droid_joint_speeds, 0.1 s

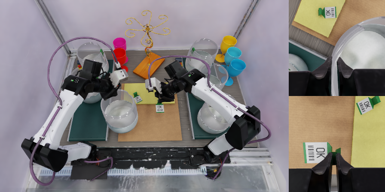R joints 36 87 78 -55 -31 -50, 239 -51 190, 1 65 -76, 100 4 5, 8. L joints -21 70 77 -60 23 37, 253 159 245, 36 -56 -75, -89 -45 -9, 7. Camera -169 8 955, 49 2 -87, -1 -100 -2

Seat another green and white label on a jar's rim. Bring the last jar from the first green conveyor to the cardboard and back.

[0.52, -0.36, 0.09, -0.26, 0.16, 0.42, 1.00, -0.50, 0.38, 0.01, 0.44, -0.02, -0.02, 1.00]
